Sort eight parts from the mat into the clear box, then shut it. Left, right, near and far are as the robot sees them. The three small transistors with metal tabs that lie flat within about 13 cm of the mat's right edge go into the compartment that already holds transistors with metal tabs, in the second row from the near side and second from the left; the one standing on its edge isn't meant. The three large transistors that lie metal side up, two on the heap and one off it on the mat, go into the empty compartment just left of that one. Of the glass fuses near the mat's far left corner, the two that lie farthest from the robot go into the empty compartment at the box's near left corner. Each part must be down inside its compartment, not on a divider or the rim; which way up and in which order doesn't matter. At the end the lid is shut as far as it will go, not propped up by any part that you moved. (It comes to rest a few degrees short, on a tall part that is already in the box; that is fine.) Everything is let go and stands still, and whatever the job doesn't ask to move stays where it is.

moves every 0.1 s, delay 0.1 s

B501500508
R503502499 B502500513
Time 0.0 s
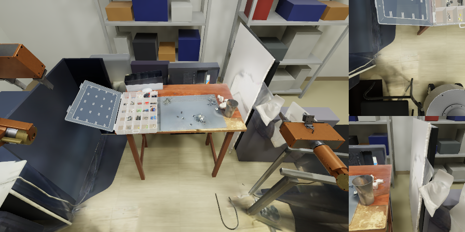C545 R618621372503511599600500497083e622649224 L387585364502594534600498499084e363597329 E500545

R503502499 B503501517
R502501499 B504501519
R502501499 B505501520
R502502499 B505501521
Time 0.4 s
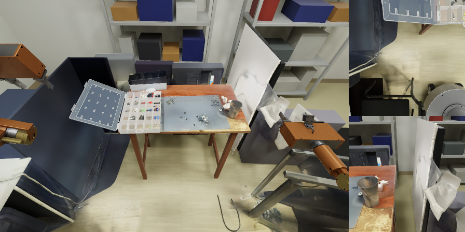C546 R617618370503511599600500497083e620647222 L386583363502594534600498498084e363595329 E500545

B505502521
B505502521
B505502521
B505502521
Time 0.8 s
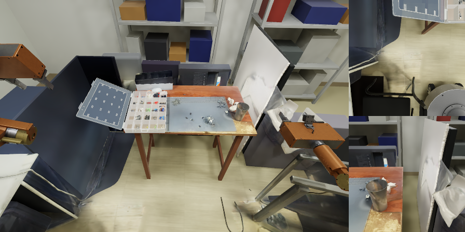C545 R615620366505511599600500495083e615649217 L383585363503594534600498497084e359597329 E500545

B505501521
B505501521
B505501521
B505502521
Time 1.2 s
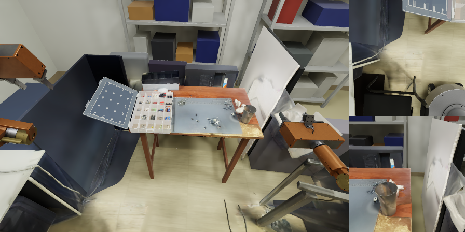C545 R616615372503511599600499497083e619644223 L384580363502594534600498499084e361592328 E500545

B505502521
B505502521
B505502521
B505502521
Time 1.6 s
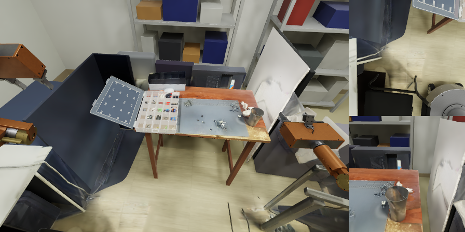C545 R616615371504511599600499496083e618643222 L385579365502594534600498498084e362591330 E500545

B505501521
B505501521
B505501521
B505502521
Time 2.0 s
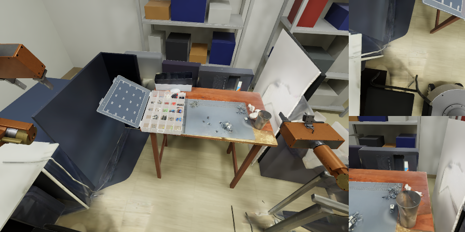C546 R616618370504511599600499496083e618647222 L384583364502594534600498498084e361595330 E500545

B505502521
B506502521
B506501521
B506501521
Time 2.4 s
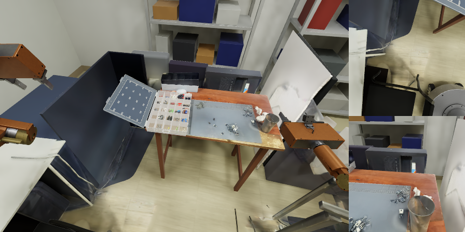C545 R617619370503511599600499497083e620647221 L386583362502594534600498498084e363595328 E500545

B505501521
B505502521
B505502521
B505502521
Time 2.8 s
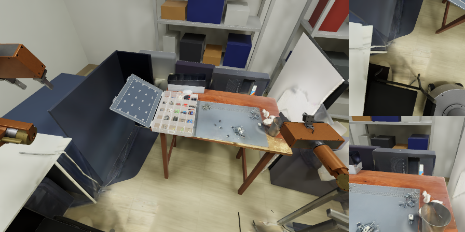C546 R617620368504511599600499497083e619648219 L385584362502594534600498498084e362596327 E500545

B505502521
B505501521
B505501521
B505501521
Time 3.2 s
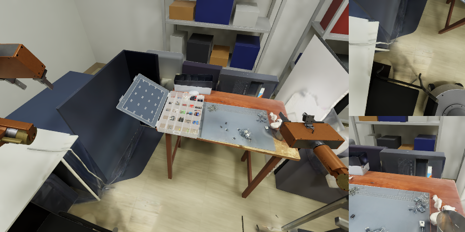C546 R617616370502511599600499498083e621644221 L385581361502594534600498499084e363592326 E500545

B505502521
B505502521
B505502521
B505501521
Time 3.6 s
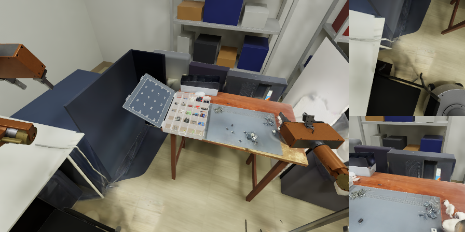C546 R616618371503511599600499497083e619646222 L385582363502594534600498499084e362594329 E500545

B505501521
B505501521
B506501521
B506501521
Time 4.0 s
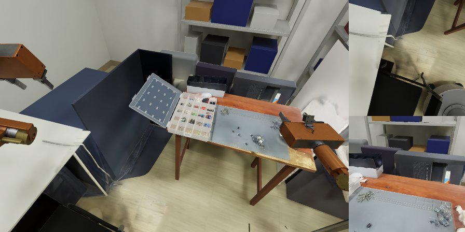C546 R618621371503511599600499497083e621650222 L386586364502594534600498498084e363598329 E500545

B506502521
B505502521
B505502521
B505501521
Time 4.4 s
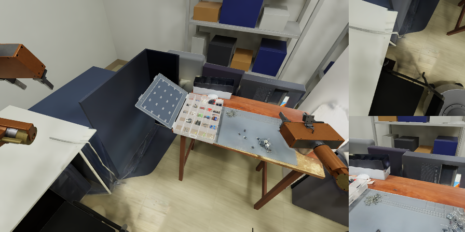C547 R617620369503511599600499497083e619648220 L385584362502594534600498498084e362596327 E500545

B505501521
B505501521
B505501521
B505501521
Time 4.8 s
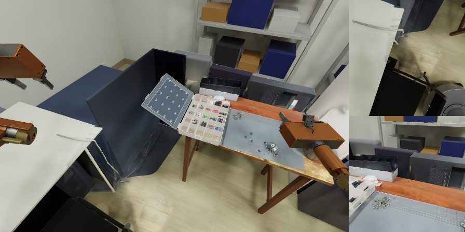C546 R621616367503511599600499497083e625644219 L389580359502594534600498499084e367592324 E500545

B506501521
B506502521
B506502521
B505502521
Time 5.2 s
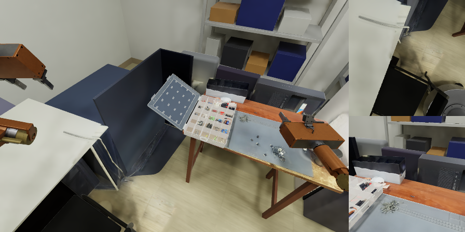C546 R621616367503511599600499497083e625644219 L389580359502594534600498499084e367592324 E500545

B505501521
B505501521
B505501521
B505501521
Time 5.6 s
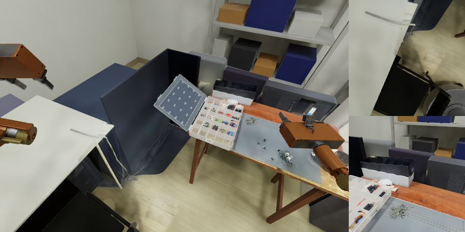C546 R617620370502511599600499498083e622648221 L386584360502594534600498500084e363596325 E500545

B505501521
B505501521
B506501521
B506501521
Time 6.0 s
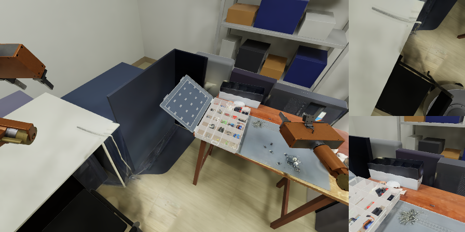C547 R618620366504511599600499496083e619648217 L387584362503594534600498497084e363596328 E500545

B506501521
B505501521
B505501521
B505501521
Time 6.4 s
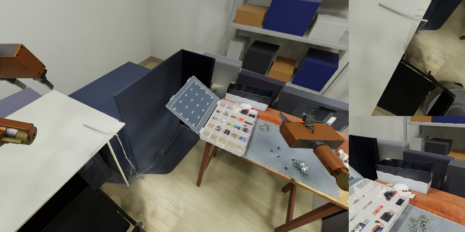C546 R617618366503511599600499497083e619646217 L385582359502594534600498498084e362594325 E500545

B505502521
B505502521
B505501521
B506501521
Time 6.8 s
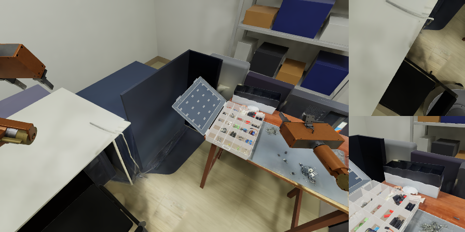C546 R617618369505511599600499495083e617647221 L385583366503594534600498497084e362595331 E500545

B506501521
B506501521
B505501521
B505501521
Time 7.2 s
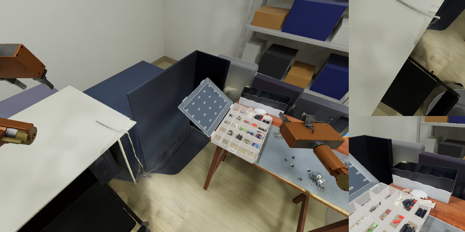C547 R620618372504511599600499496083e623646223 L389582366502594534600498498084e366594331 E500545

B505501521
B505501521
B506501521
B506501521
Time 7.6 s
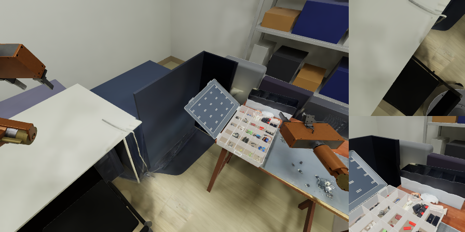C546 R617621371504511599600499496083e619649222 L385585365502594534600498498084e362597331 E500545

B506501521
B505501521
B504501516
B503501510
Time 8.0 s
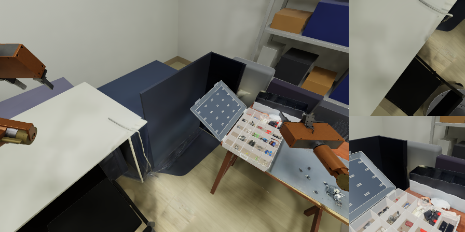C546 R620620368504511599600499496083e622648218 L389584362502594534600498498084e366596328 E500545

B502500505
hold
hold
hold
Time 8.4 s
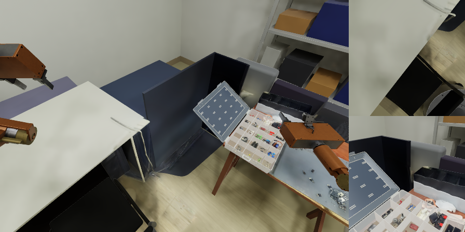C546 R621620367504511599600499496083e624648219 L389584362503594534600498497084e366596328 E500545

hold
R498502500499499499500e505499501
R492509502495494495500e518497504
R485520502491488489500e536494508
R481532499487483484500e552488511
R481543492482479479500e565481515
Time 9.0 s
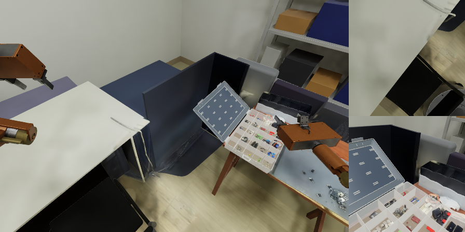C546 R617625368494520598599488509084e634645221 L389584362503594534600498497084e366596328 E500545

R486552481479475474500e574472518
R497559469476471471500e579461519
R512563456473470469500e579451521
R529559444472469469500e576442521
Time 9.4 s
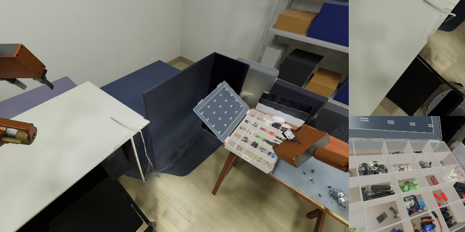C546 R612649357474557578577463552084e663632227 L389584362503594534600498497084e366596328 E500545

R546550435471470470500e569435520
R560537431471472472500e560431519
R567522431472475475500e550431517
R567508436474479479500e539436515
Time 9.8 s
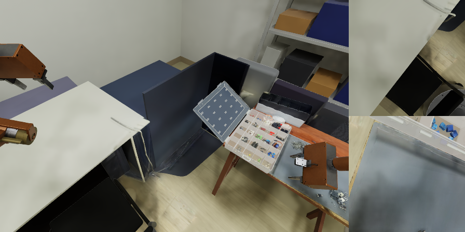C546 R634669326484594529524476594084e692604235 L389584362503594534600498497084e366596328 E500545

R559497446477484483500e528445513
R546492460483489488500e519458510
R528493477490493493500e510474505
R511497492496498497500e504490502
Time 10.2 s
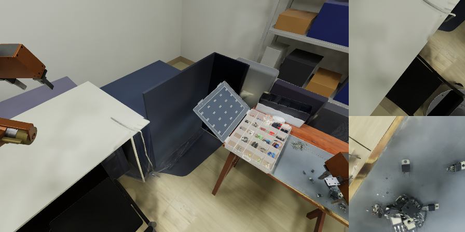C546 R654668308499600502504498600084e702586238 L389584362503594534600498497084e366596328 E500545

R502500499
hold
hold
hold
R499511502500499500460
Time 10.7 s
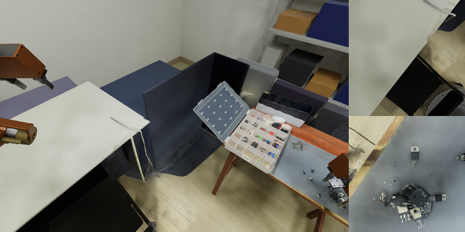C546 R654668307500600500504500600084e702585239 L389584362503594534600498497084e366596328 E500545

R499519504500498500460
R498519505500499501466
R499515504500499501483
R499512503500499500493
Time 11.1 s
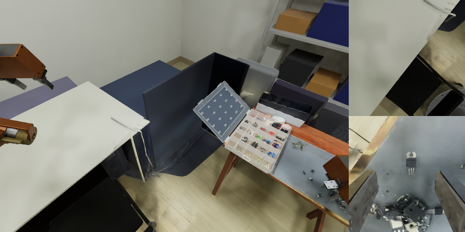C546 R654674309500600500502500600036e701589239 L389584362503594534600498497084e366596328 E500545

R500510502
R500507502
R500506501
R499506501
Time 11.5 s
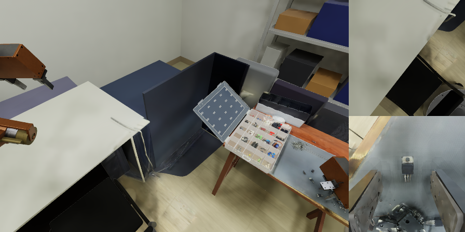C546 R654678310500600500502500600032e699592240 L389584362503594534600498497084e366596328 E500545

R499505500
R500505500
R500505500
R500504500
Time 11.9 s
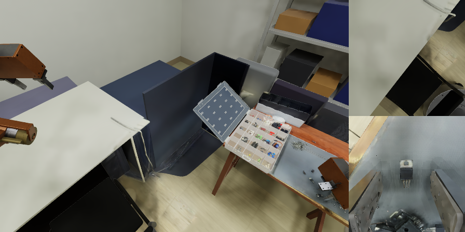C546 R654681310500600500502500600031e699593240 L389584362503594534600498497084e366596328 E500545

R500502500
hold
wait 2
R498505502
R495510504500499500500
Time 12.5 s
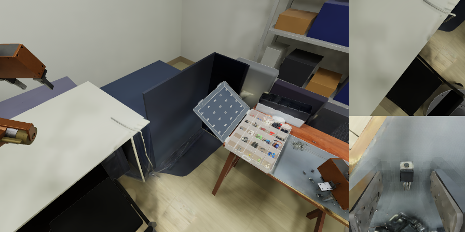C546 R654681310500600500502500600031e698594240 L389584362503594534600498497084e366596328 E500545

R496509503
R498506501
R500504500
R501504500
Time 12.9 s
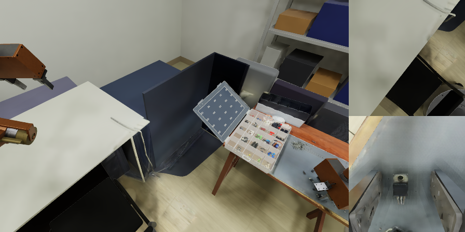C546 R653684311500600500501500600031e697597240 L389584362503594534600498497084e366596328 E500545

R500503501501500500477
R500500500501500500477
R501501499500500500493
hold
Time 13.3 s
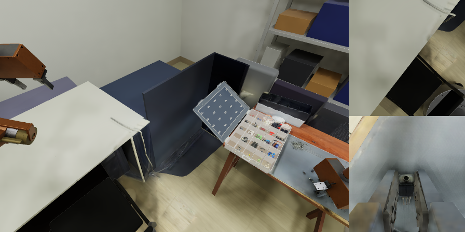C546 R652684312499600501501499600009e697596240 L389584362503594534600498497084e366596328 E500545

hold
hold
R500489500
R500478500
R496473504
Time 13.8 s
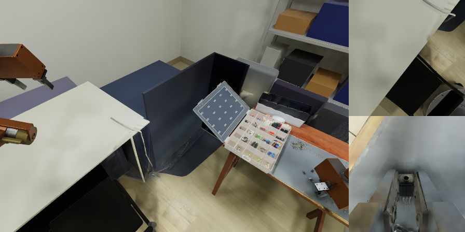C546 R653682311499600500501500600009e698596241 L389584362503594534600498497084e366596328 E500545

R492473507
R491472509
R491472510
R495484506
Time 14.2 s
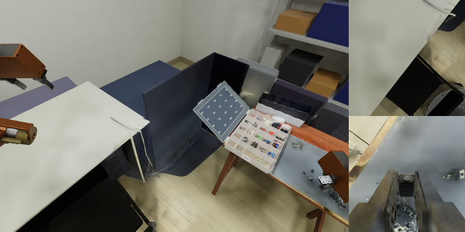C546 R650669313500600500501500600009e699593244 L389584362503594534600498497084e366596328 E500545

R498495502
hold
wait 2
R500500505501501500500e498503501
R499501517503503499500e493513505
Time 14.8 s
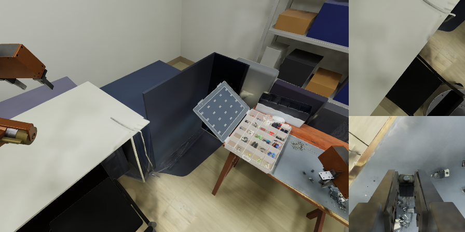C546 R649667315499600501501499600009e698593247 L389584362503594534600498497084e366596328 E500545

R497501532506505499500e486525512
R495500547508508499500e477536519
R492500556509511499500e468545527
R487498562509514499500e458549534
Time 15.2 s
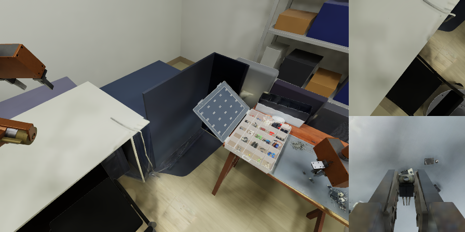C546 R648668332503599511512489599009e689606254 L389584362503594534600498497084e366596328 E500545

R482496563507516501500e449549542
R475495562506517502500e440546548
R467494557503518503500e432539552
R458493551500517504500e425531555
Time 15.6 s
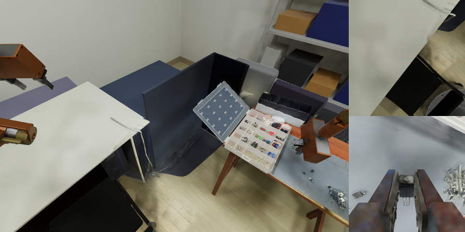C546 R642666355506598518534481592009e670622269 L389584362503594534600498497084e366596328 E500545

R450491544498516505500e421522554
R443489534496514505500e421513550
R439488526494511504500e423504545
R439486519493509504500e428497539
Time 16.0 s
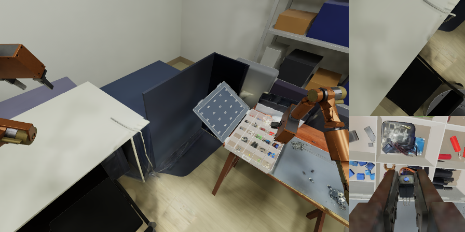C546 R619662373504599511557489582009e636630292 L389584362503594534600498497084e366596328 E500545

R443485512493507504500e436492532
R451486507494505503500e448491524
R463489503495503502500e461492516
R477493501497501501500e477494509
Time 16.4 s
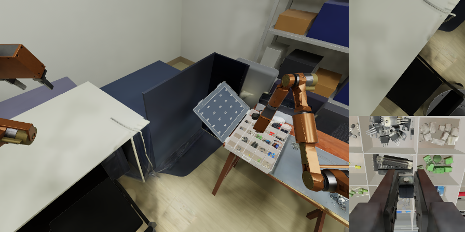C546 R600656376500600502564498577009e615628303 L389584362503594534600498497084e366596328 E500545

R490497500e491498504
R498499500
hold
hold
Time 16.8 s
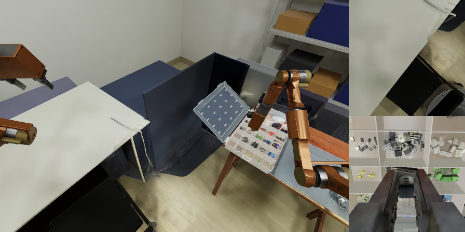C546 R597655376500600501563499577009e610627305 L389584362503594534600498497084e366596328 E500545

hold
R499514507
R498528513
R499523509
R500522503
R500528501
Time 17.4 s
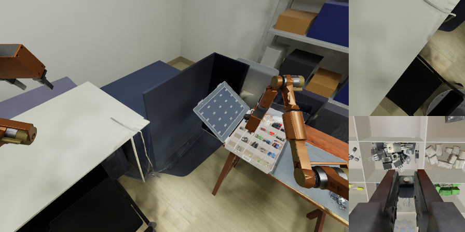C546 R597664380500600501564499577009e610628304 L389584362503594534600498497084e366596328 E500545

R500526499
R500519499
R500514500
R499511500
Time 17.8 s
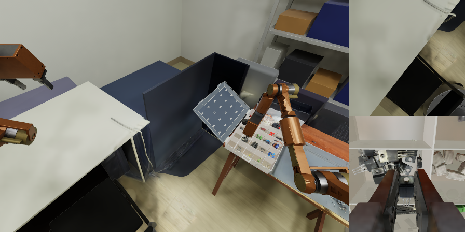C546 R597673380500600501564499577009e610630302 L389584362503594534600498497084e366596328 E500545

R500509500
R500508499
R500504500500501500507
R500501500500501499507
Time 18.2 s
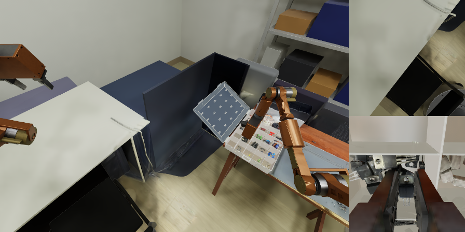C546 R597677380500600501564500577012e610631301 L389584362503594534600498497084e366596328 E500545

hold
hold
hold
hold
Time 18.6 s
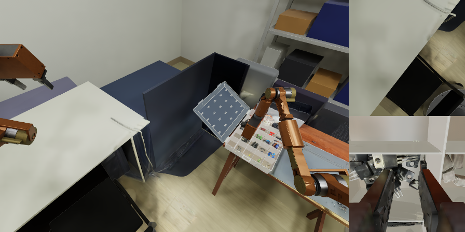C546 R597677380500600501565499576015e609631301 L389584362503594534600498497084e366596328 E500545

R499487500
R499473500
R511464492500500500508
R522461484500500500508
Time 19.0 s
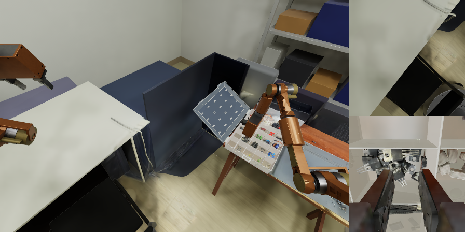C546 R598668378500600500564499577021e610630302 L389584362502594534600498497084e366596328 E500545

R516478489
R505495497
hold
hold
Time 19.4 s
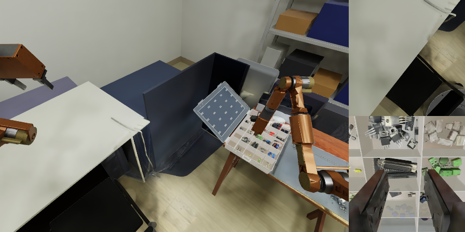C546 R603661375501600501565499576023e613630302 L389584362503594534600498497084e366596328 E500545

hold
R502500499500500501500e500501498
R508500498501503502500e500504495
R519501494502507503500e500508489
R530502490503510503500e499511484
R541504484503514504500e499513480
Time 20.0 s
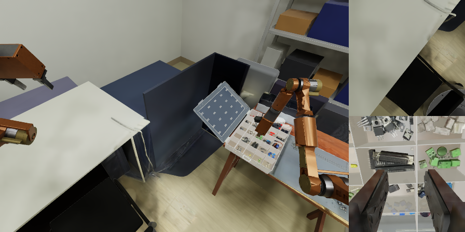C546 R610662373497600503571500571023e613632298 L389584362503594534600498497084e366596328 E500545

R551508477502517504500e500514477
R561511468501519502500e501515475
R568515457500522501500e501515472
R570517447499523501500e501515471
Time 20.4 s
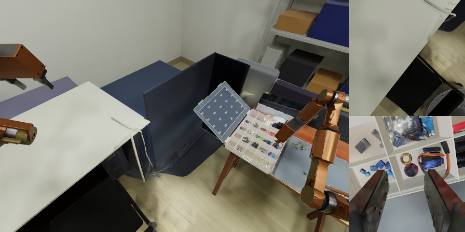C546 R635665360495600507588501548023e613638288 L389584362503594534600498497084e366596328 E500545

R569518439498523500500e502513471
R564518434496523498500e503512473
R557516433495521498500e503510475
R545513439495518498500e502508479
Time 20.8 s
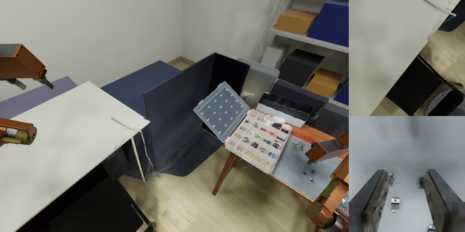C546 R659672337498600505598501521023e614642279 L389584362503594534600498497084e366596328 E500545

R532509451496513498500e501506484
R518505470498507499500e501504490
R507502489499503500500e501501496
R502501498
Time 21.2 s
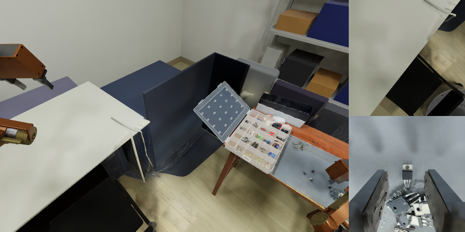C546 R670675320500600500600500505023e614644273 L389584362503594534600498497084e366596328 E500545

hold
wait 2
R500506500
R501510500500501499500
R501510500
